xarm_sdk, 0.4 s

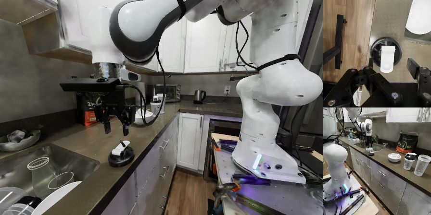R 497 282 119, -1 0 -100, 98 17 -1, 66. Camera 236 522 284, 36 -90 -23, -93 -37 1
arm.set_servo_cartesian([497.1, 282.1, 119.3, -179.5, -0.3, 99.9])
arm.set_gripper_position(633)

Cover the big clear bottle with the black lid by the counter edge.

arm.set_servo_cartesian([501.4, 285.2, 115.4, -179.9, -0.1, 99.5])
arm.set_gripper_position(631)
